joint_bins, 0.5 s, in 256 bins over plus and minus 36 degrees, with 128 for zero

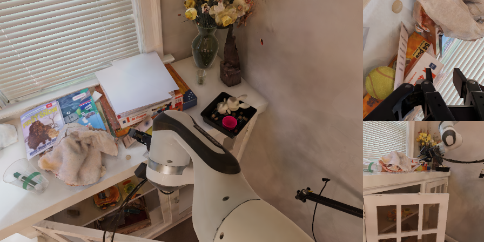R joints -34 16 20 -107 113 163 -67, 743 -202 505, 91 8 -40, 30 53 79, 34. Camera 307 4 1153, 45 -43 -78, -69 -72 1

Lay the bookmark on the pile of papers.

127 128 129 128 128 128 127 98
